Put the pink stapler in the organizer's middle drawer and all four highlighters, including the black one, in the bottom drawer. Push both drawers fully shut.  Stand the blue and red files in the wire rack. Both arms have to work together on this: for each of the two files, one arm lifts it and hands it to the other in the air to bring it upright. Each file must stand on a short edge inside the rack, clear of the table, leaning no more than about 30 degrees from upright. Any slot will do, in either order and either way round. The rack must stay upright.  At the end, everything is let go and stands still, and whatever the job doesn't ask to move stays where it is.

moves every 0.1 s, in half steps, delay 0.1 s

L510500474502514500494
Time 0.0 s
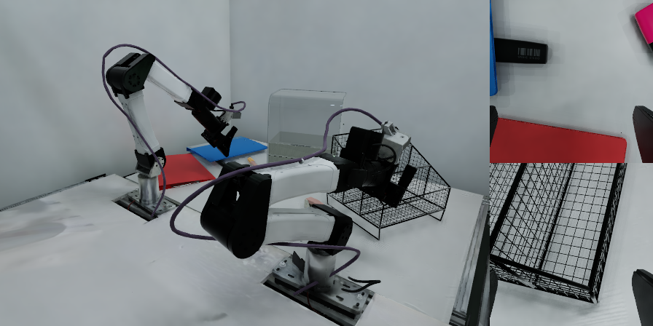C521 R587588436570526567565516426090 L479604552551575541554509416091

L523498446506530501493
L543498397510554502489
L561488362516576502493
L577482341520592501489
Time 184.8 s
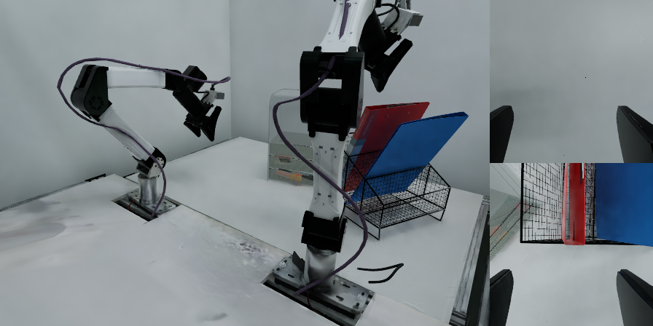C521 R578524454558562553545530416069 L467584533547576545571498429069

hold
hold
hold
hold
hold
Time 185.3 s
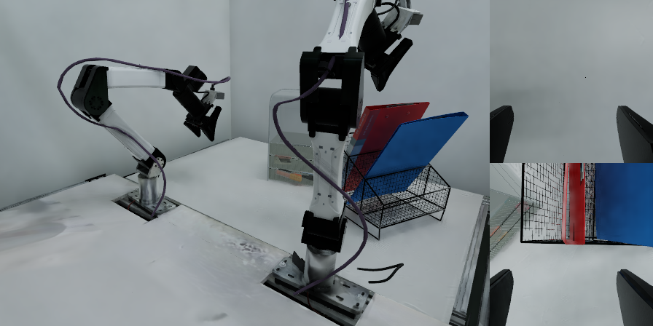C521 R577524454558562553546530416069 L467584533547576545571498429069

hold
hold
hold
hold
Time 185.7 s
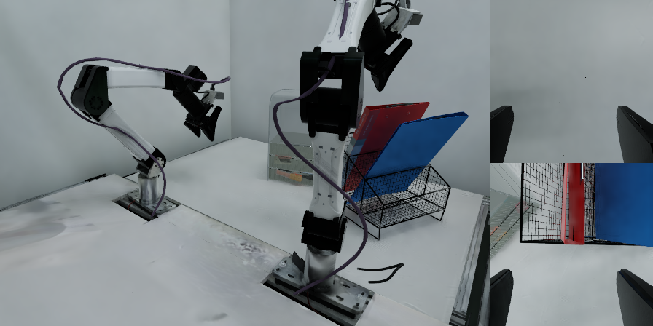C521 R577524454558562553546529416069 L467584533547576545571498429069

hold
hold
hold
hold
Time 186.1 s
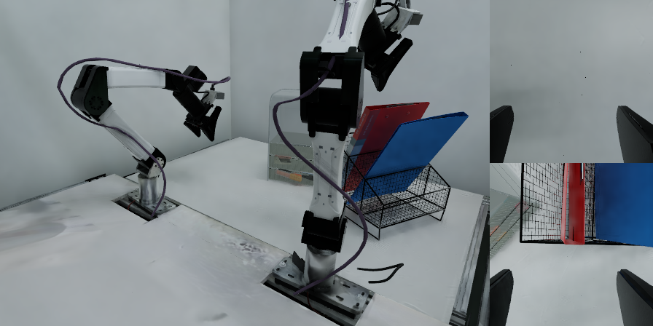C521 R577524454558562553546529416069 L467584533547576545571498429069

hold
hold
hold
hold
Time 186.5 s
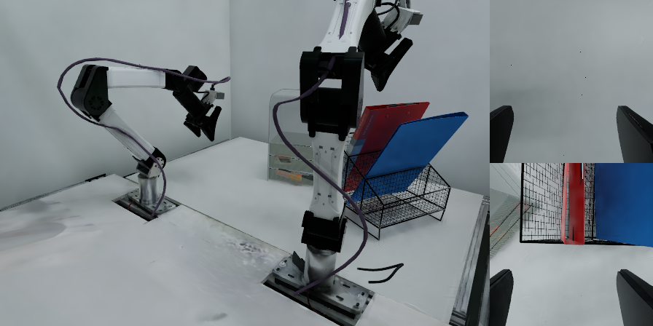C521 R577524454558562553546529416069 L467584533547576545571498429069

done
